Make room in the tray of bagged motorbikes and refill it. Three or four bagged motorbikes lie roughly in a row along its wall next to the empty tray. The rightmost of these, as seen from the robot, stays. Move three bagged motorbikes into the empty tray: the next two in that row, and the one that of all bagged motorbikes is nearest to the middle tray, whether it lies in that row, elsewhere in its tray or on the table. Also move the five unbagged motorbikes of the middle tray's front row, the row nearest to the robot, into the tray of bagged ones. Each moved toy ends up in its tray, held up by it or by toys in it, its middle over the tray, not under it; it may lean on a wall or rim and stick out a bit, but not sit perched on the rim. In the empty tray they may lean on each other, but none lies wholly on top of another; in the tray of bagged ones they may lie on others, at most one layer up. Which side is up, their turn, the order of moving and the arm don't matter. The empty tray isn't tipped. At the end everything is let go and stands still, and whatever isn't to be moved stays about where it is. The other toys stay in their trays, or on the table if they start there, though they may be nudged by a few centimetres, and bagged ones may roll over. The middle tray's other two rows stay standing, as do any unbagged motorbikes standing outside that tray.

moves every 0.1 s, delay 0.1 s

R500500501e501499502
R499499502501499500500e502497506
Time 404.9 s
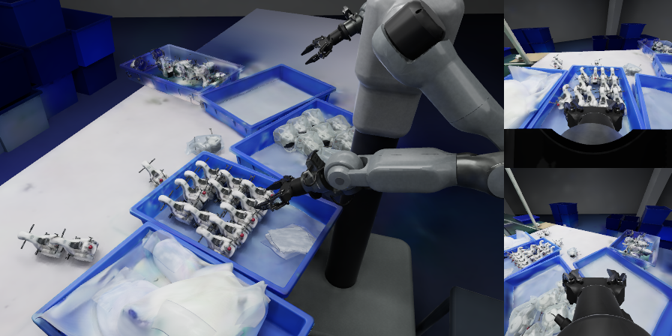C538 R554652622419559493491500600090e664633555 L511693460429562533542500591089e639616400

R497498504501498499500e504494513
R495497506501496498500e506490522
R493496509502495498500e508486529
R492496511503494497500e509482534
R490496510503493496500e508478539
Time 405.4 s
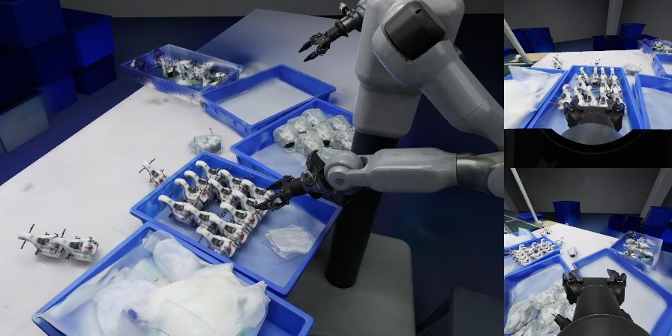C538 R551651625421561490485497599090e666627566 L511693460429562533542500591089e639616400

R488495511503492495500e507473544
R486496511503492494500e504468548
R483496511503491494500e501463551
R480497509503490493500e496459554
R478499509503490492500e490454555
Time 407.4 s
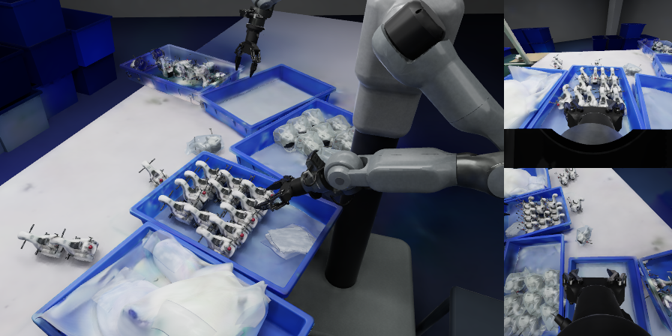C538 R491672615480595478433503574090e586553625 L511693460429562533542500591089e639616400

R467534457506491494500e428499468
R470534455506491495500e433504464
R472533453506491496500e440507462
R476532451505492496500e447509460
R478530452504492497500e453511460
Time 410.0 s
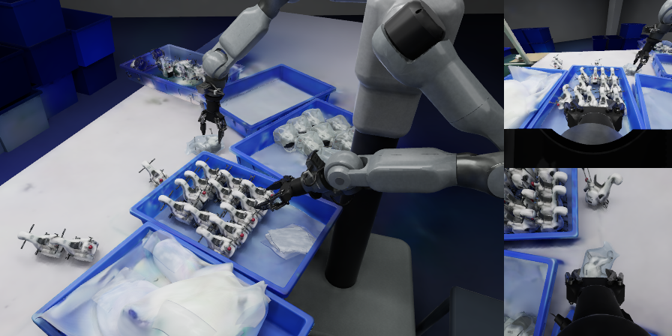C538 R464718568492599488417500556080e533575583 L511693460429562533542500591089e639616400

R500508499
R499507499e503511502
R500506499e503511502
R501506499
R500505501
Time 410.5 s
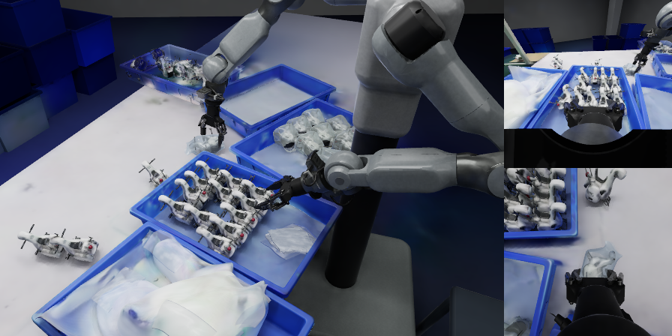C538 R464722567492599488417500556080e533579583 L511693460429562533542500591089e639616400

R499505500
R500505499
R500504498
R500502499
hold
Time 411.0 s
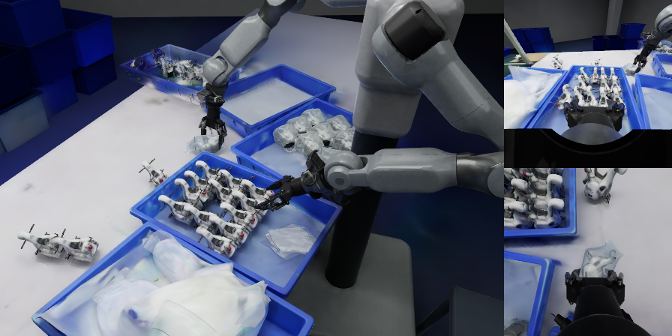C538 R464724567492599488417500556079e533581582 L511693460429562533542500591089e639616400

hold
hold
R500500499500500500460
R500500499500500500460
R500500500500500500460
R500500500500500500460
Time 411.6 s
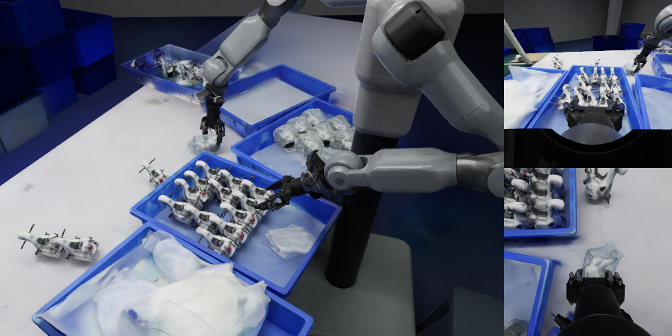C538 R464724567492599488417500556062e533581582 L511693460429562533542500591089e639616400

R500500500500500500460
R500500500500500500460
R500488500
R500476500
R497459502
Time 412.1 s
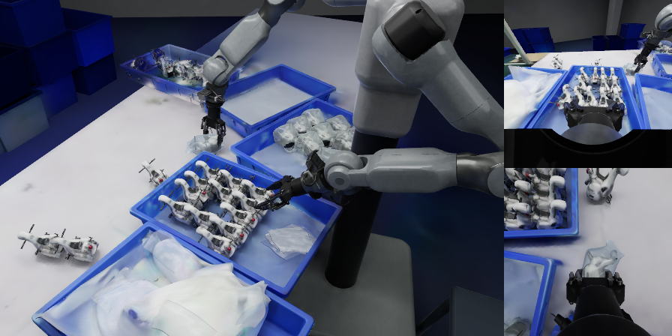C538 R465720567493599488417501556062e534576584 L511693460429562533542500591089e639616400

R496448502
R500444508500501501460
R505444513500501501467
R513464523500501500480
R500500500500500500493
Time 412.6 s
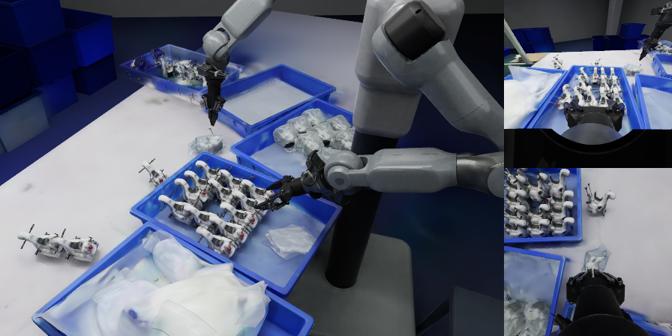C538 R467696571492599488417500556000e537560591 L511693460429562533542500591089e639616400

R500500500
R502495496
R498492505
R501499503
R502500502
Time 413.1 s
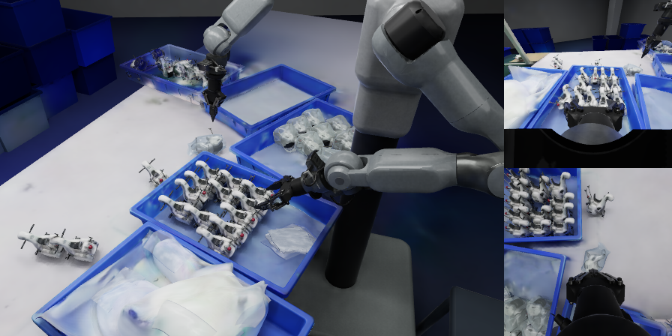C538 R466696570492599488417500556000e538558592 L511693460429562533542500591089e639616400

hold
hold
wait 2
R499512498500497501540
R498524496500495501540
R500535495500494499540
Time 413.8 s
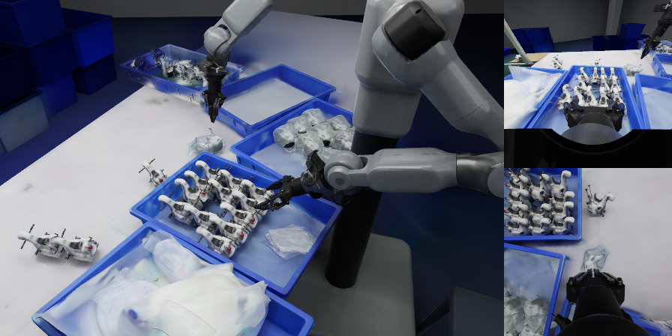C538 R466700570491599488415499553028e537561591 L511693460429562533542500591089e639616400

R500537494500494499540
R500532495501495499537
R501527496500497499525
R499522497500499500510
R501520499
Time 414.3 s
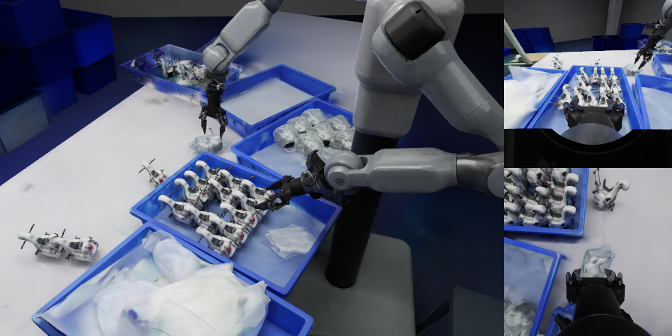C538 R466714569493599488412500548078e534572586 L511693460429562533542500591089e639616400

R500516498
R500512498
R500509498e503512501
R500508498e503512502
R500507498
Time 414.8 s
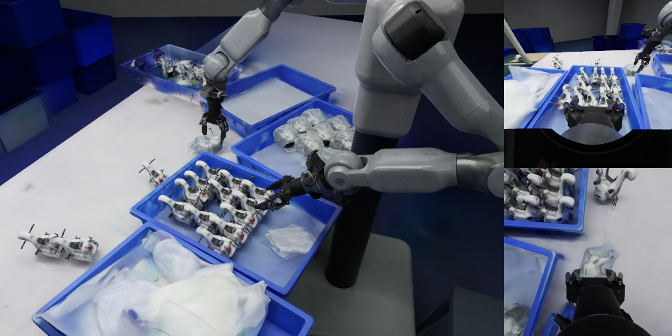C538 R466720569493599488412500547078e534578585 L511693460429562533542500591089e639616400

R500506499
R499505498
R499505497
R499506497
R499504497
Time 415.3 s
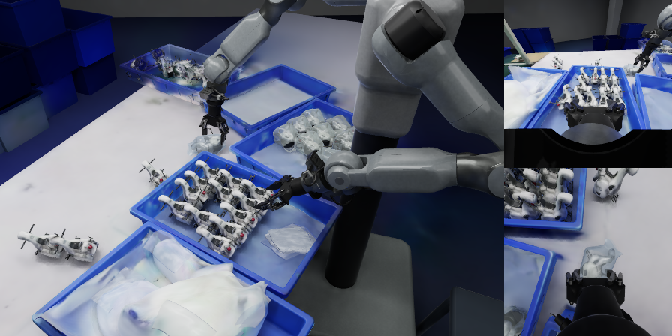C538 R466723569493599488412500548078e535581584 L511693460429562533542500591089e639616400

R500502497
R499500497e502503503
R499500497
R500500497
hold
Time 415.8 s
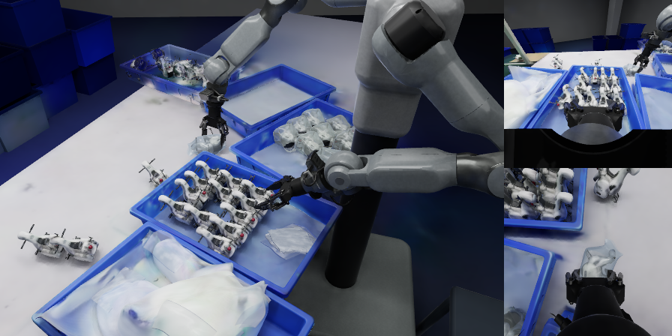C538 R466723569493599488412500547078e535582585 L511693460429562533542500591089e639616400

hold
hold
hold
R500500500500500500460
R500500500500500500460
R500500500500500500460
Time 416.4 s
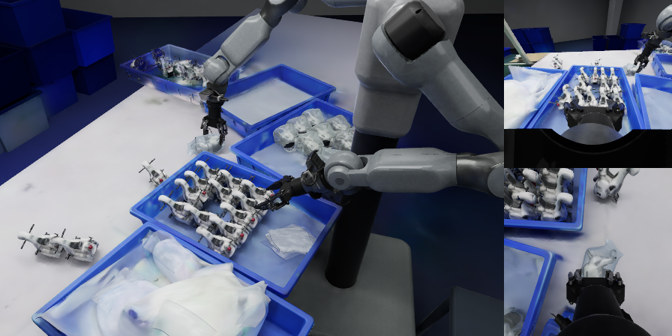C538 R466723569493599488412500547062e535582585 L511693460429562533542500591089e639616400

R500500500500500500460
R500500500500500500460
R500500500500500500460
R500489500
R500477500
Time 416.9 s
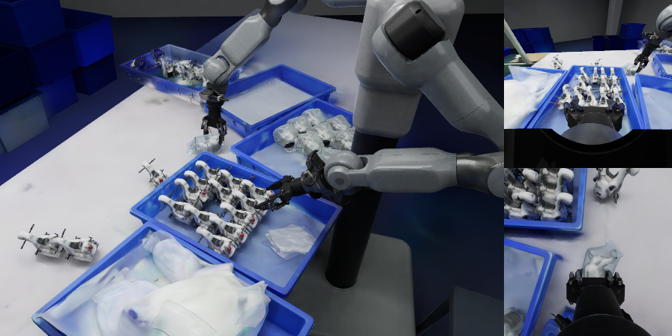C538 R467723568494599488412501547062e535579586 L511693460429562533542500591089e639616400

R497459501
R496449501
R499444507
R504444512
R512463524
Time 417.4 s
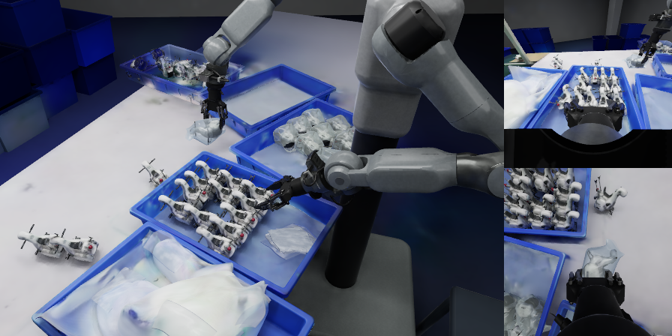C538 R468700570494599488412500547062e539564593 L511693460429562533542500591089e639616400

R517481530
R522492533
R512494520
R512498521
R517501525
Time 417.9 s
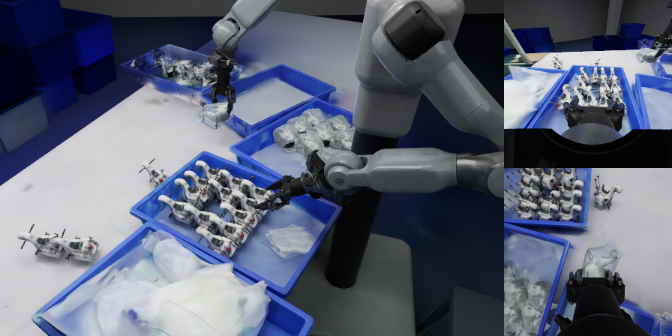C538 R475694581493599487412500547062e546555602 L511693460429562533542500591089e639616400

R522503534
R513501522
R513501521
R516502525
R522504533
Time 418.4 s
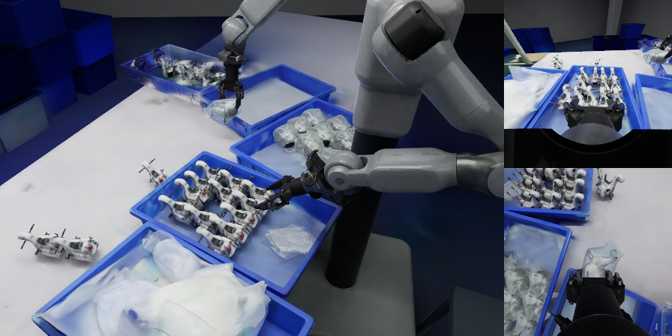C538 R484696594493599488412500547062e553554608 L511693460429562533542500591089e639616400

R514502521
R514502520
R517502524
R523504533
R515502521
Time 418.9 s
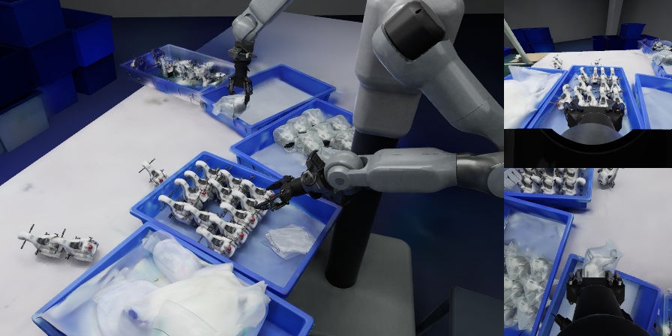C538 R493697606493599488412500547062e560554614 L511693460429562533542500591089e639616400

R514502521
R516503525
R522505533
R514503522
R512510519
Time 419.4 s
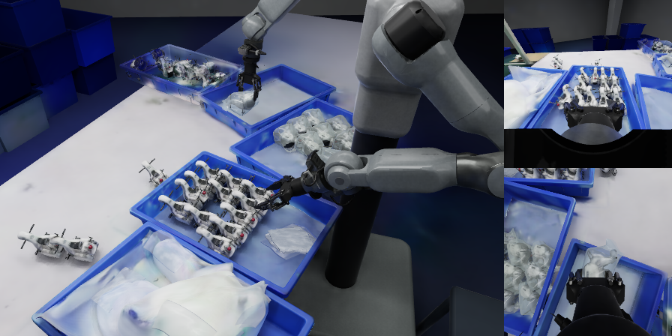C538 R501699617494599488412500547062e565555618 L511693460429562533542500591089e639616400

R512518520
R518524526
R514528518
R507529510
R503526503
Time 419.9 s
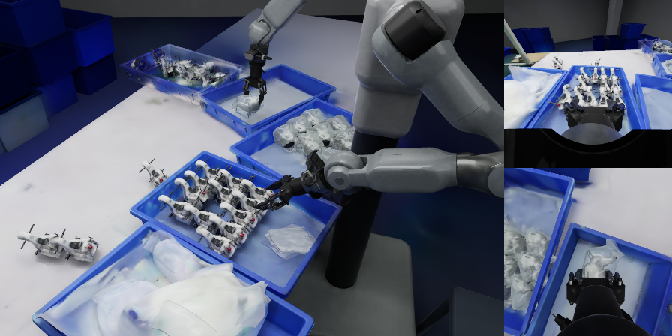C538 R507711625493599488412500547062e566562618 L511693460429562533542500591089e639616400

R500520501
R499514500
R498511500
R497509499
R498509499
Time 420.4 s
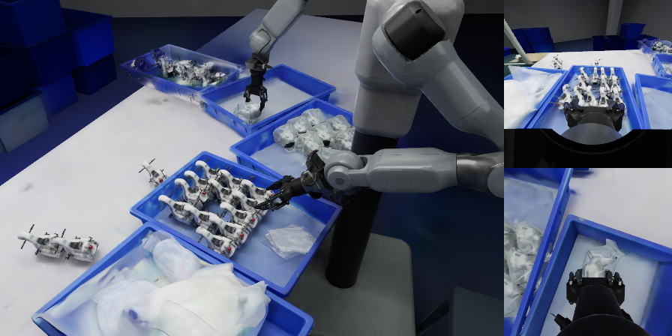C538 R507718626494599488412500547062e563568617 L511693460429562533542500591089e639616400

R498507499
R498506499
R497505499
R497504499
R497504500
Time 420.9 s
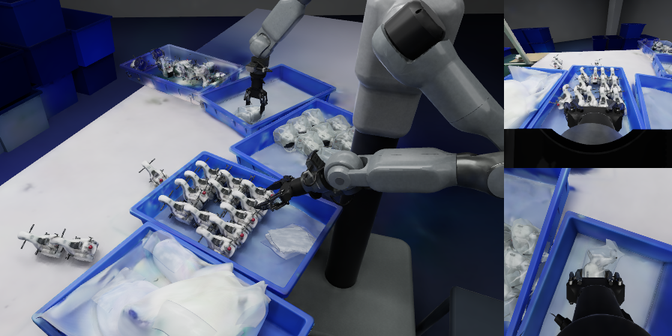C538 R507721626494599488412500547062e562571616 L511693460429562533542500591089e639616400

R497504500
R498503499
R500502498
R500502498
R500501499
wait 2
R500501498
hold
R500501499500500500517
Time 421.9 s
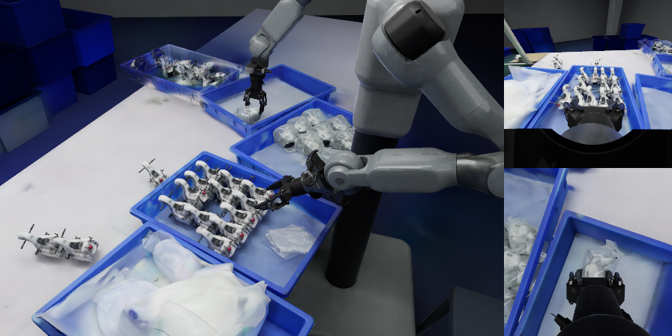C538 R506722626493599488412500547062e562571616 L511693460429562533542500591089e639616400

R500501499500500500517
R500491499500500500515
R499481499500500500505
R498467502
R499459502
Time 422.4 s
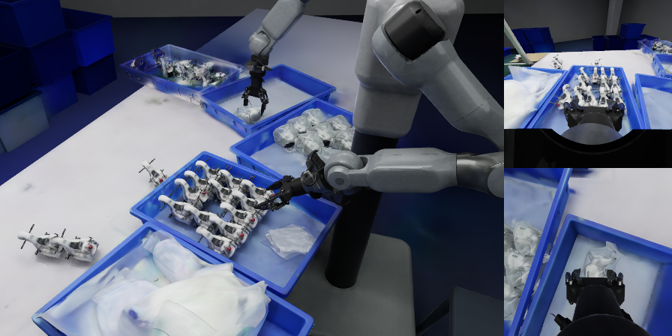C538 R507716625494599488412500547078e565566617 L511693460429562533542500591089e639616400

R501453498
R504451493
R509453486
R512456481
R513462480
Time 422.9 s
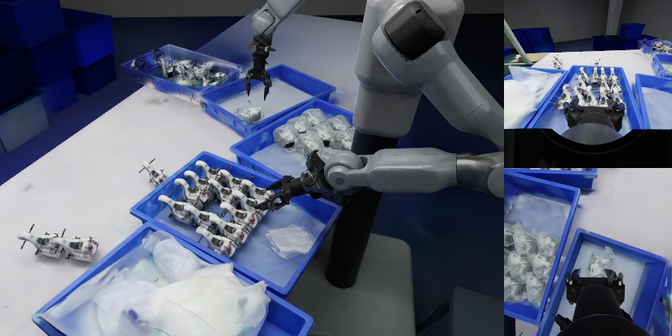C538 R511694620494599489412500547078e574550621 L511693460429562533542500591089e639616400

R511466482
R505481490
R500493497
hold
hold
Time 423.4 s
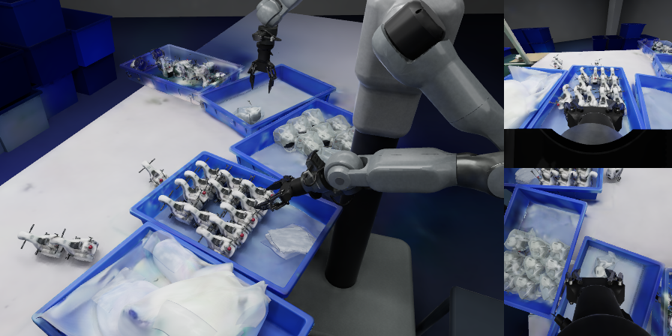C538 R513685615493599488412500547078e582543623 L511693460429562533542500591089e639616400

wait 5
R503501499500499500500e500500500
R509505496502495498500e499501500
R516511492504491497500e497503500
R522515485504486495500e496505500
R527518482505482494500e494506499
R529519479506479495500e493506499
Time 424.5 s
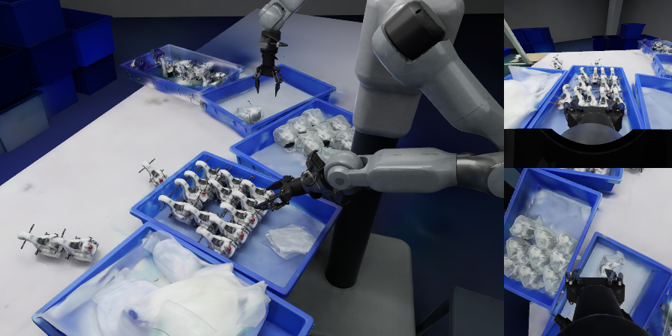C538 R523691612502600495404503529078e581545623 L511693460429562533542500591089e639616400

R530519476506476495500e493507499
R529517473505473496500e493508499
R526515470505472497500e492508499
R523513468504472499500e492509499
R518511464503472500500e492509499
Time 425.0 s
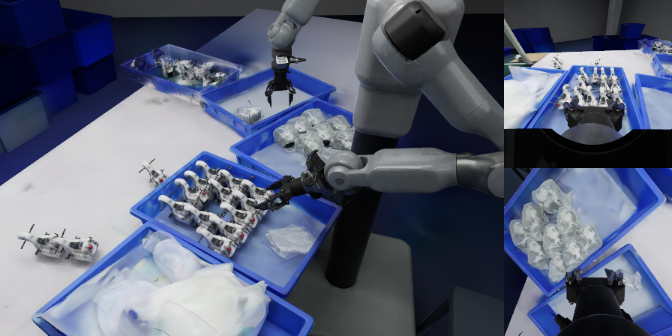C538 R536699601505599510402507481078e578549623 L511693460429562533542500591089e639616400

R514508463502473502500e493510499
R511505460500475503500e493509499
R509503461499477503500e494508499
R506501463499480503500e494508498
R505500468498484503500e495506499
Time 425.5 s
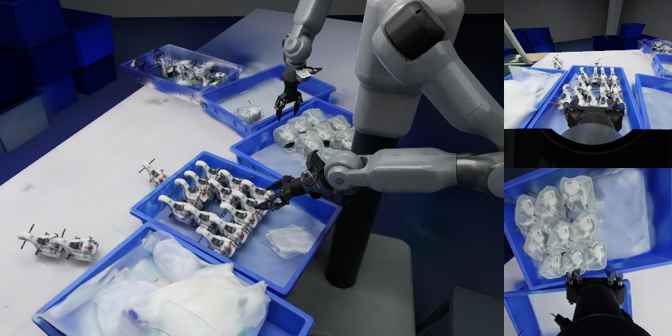C538 R540701584494599513419503441078e575552622 L511693460429562533542500591089e639616400

R504500474498488503500e496505499
R502500484499493502500e497503499
R502500492e498502499
R499500497
R498500498
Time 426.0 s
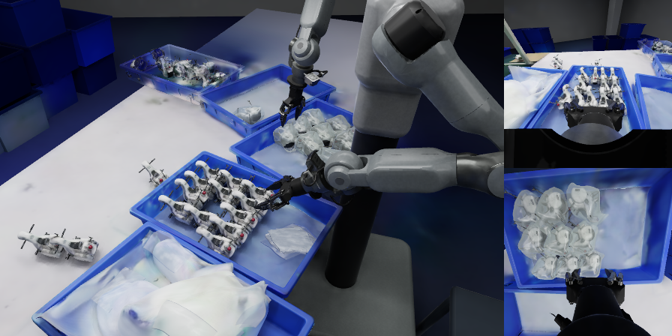C538 R542701578490599511427500432078e573554622 L511693460429562533542500591089e639616400

R498500499
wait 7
R501510499
R501520498500498500500
R503528499
R503529499500498499500
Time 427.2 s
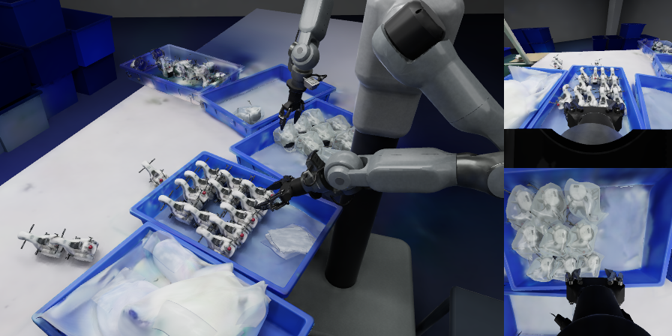C538 R541708577489599510428499431078e570558621 L511693460429562533542500591089e639616400

R504523499
R503519500
R501517500
R501515501
R501512500
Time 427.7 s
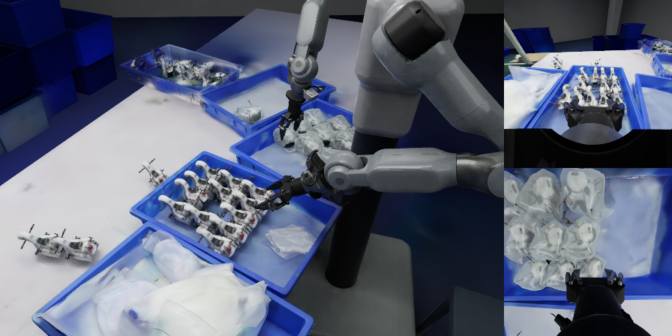C538 R542718577490599510429500430078e566565618 L511693460429562533542500591089e639616400

R501509500
R501507500
R500506500
R500505501
R500505500
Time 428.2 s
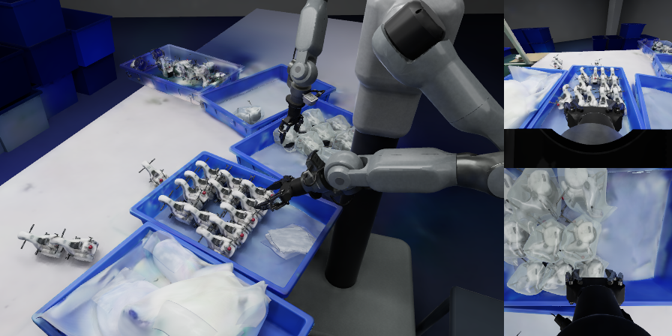C538 R542721577490599510429500430078e564568617 L511693460429562533542500591089e639616400

R501505500
R501505500
R501504501e503506502
R500502501e504504502
hold
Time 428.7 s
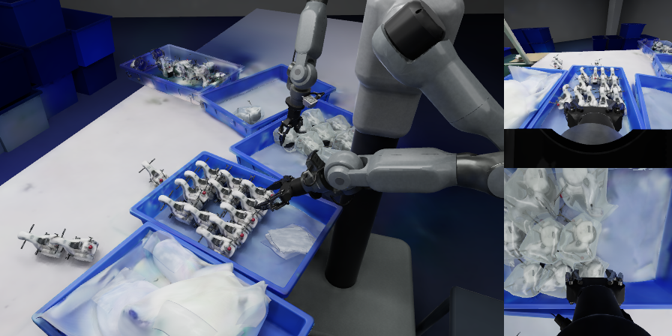C538 R542723577490599510429500430078e564570617 L511693460429562533542500591089e639616400

hold
hold
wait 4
R501500500500500500460
R501500500500500500460
R501500500500500500460
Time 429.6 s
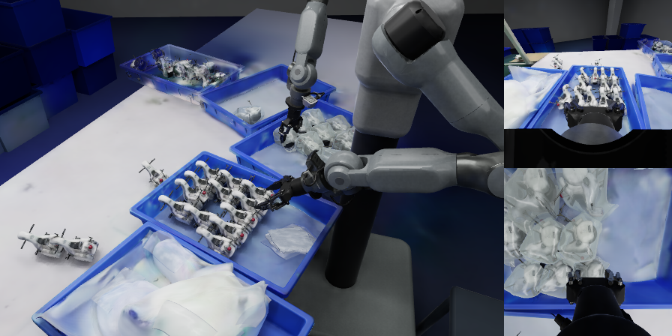C538 R542723577490599510429500430063e565571618 L511693460429562533542500591089e639616400

R501500500500500500460
R500500500500500500460
R500500499500500500460
R501489499
R501478500
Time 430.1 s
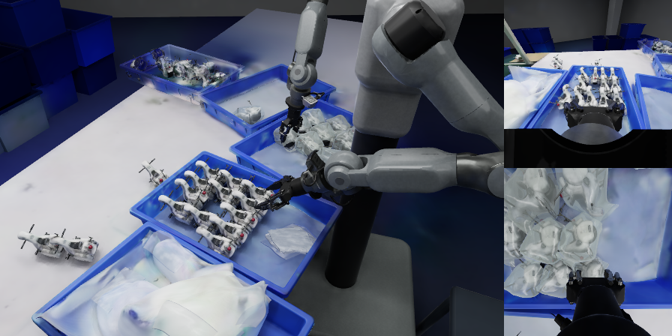C538 R542722577490599510429500430063e566568618 L511693460429562533542500591089e639616400

R498462501
R497453501
R494448505
R494447510
R491462523
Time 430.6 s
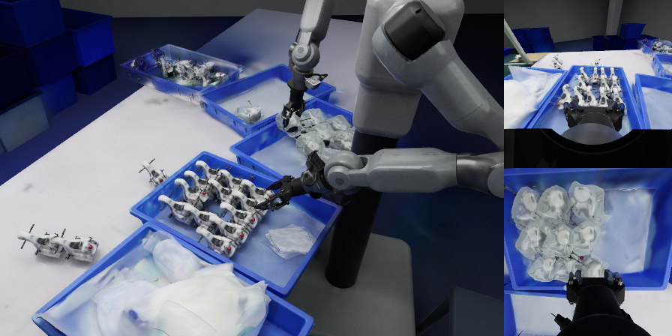C538 R543700579491599510429501429063e576555623 L511693460429562533542500591089e639616400

R489477531
R491485536
R490491537
R490496539
R490499540
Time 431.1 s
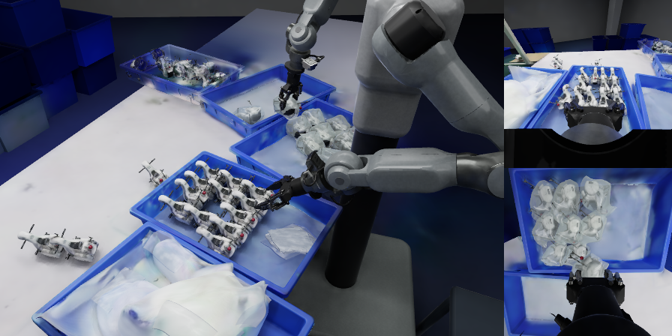C538 R539693594491599509430500429063e590547626 L511693460429562533542500591089e639616400

R490500539
R491500539
R492501539
R492501539
R492501539
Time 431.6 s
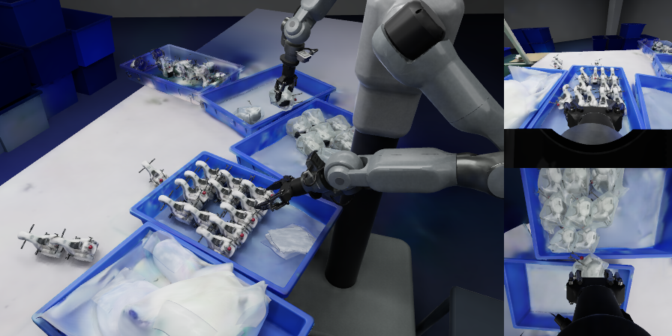C538 R536694613490599509429500429063e597547628 L511693460429562533542500591089e639616400

R491501539
R491501540
R492501540
R494502539
R494504539
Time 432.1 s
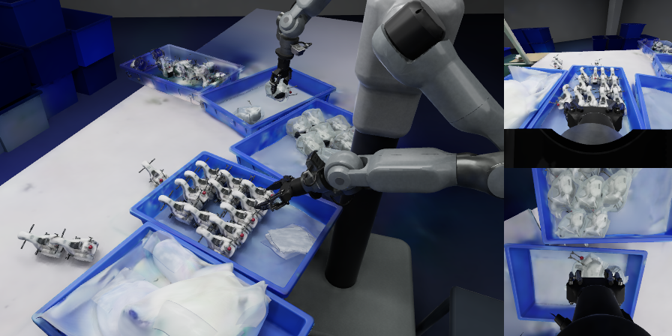C538 R532695631490599509429499430063e597548628 L511693460429562533542500591089e639616400

R494506539
R492507538
R493517530
R495526524
R498530519
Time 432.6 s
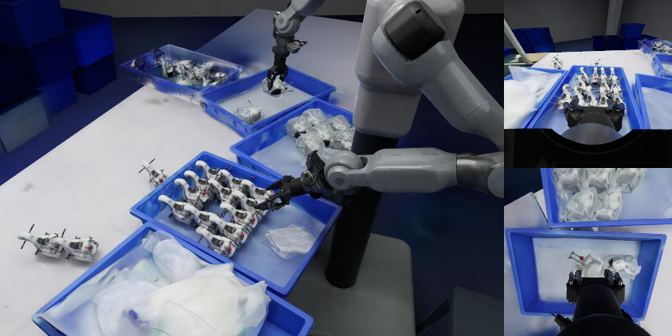C538 R530702647489599509429499430063e591552627 L511693460429562533542500591089e639616400

R499530512
R499528504
R500525499
R499520499
R498513500
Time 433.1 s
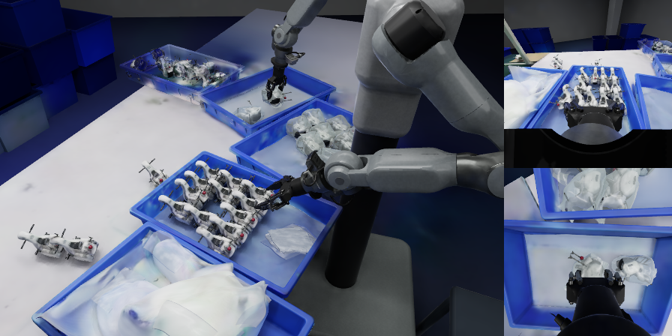C538 R530715650490599510429500430063e582560626 L511693460429562533542500591089e639616400

R498510500
R497509500
R497508499
R497506500
R497505500
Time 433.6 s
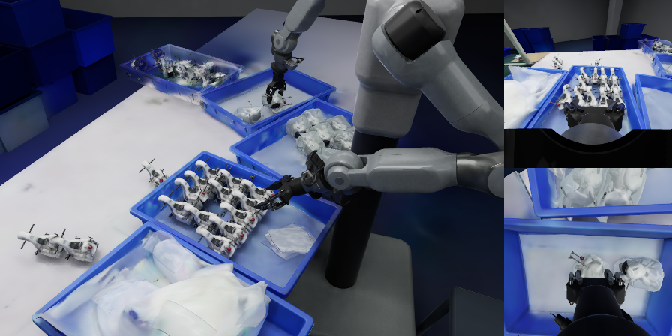C538 R530720650490599510429500430063e579564625 L511693460429562533542500591089e639616400

R497505500
R497505499
R497504499
R497503499
R496501500
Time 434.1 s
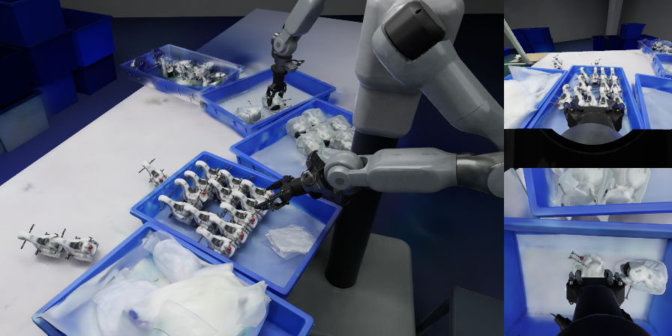C538 R530722650490599510429500430063e578566624 L511693460429562533542500591089e639616400

R496500500
R496499500
R497499499
R497499499
R497499499
R497500500
R498500500
